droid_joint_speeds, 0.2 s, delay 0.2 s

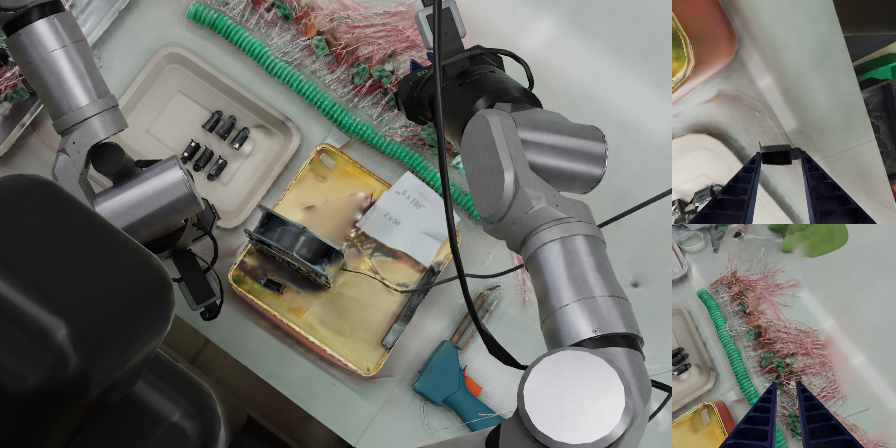R joints -97 -62 97 -87 54 -28 57, 518 -67 219, 35 61 -71, 87 -50 -1, 20. L joints -80 38 -100 -127 -124 -73 -90, 183 80 34, 0 0 -100, -90 44 0, 37. Camera 156 -201 1197, 14 10 -98, 58 -81 0

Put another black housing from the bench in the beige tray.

[0.00, 0.00, 0.00, 0.00, 0.00, 0.00, 0.00, 0.81, -0.02, 0.94, 0.13, -0.33, 0.17, 0.64, 0.49, 0.71]
